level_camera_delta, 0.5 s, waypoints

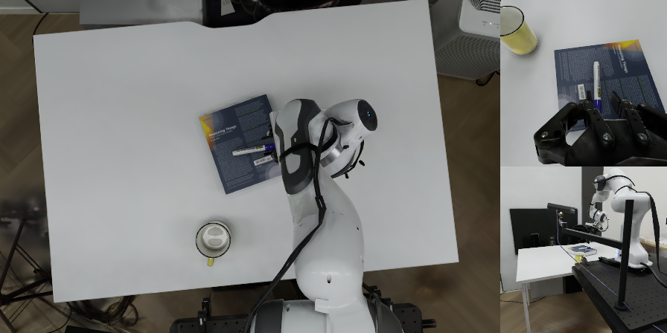R 58 1127 103, -56 82 -11, -18 0 98, 34. Camera 1237, 1 100 4, 100 -1 0

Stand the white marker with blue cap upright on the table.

R476545498501500500499
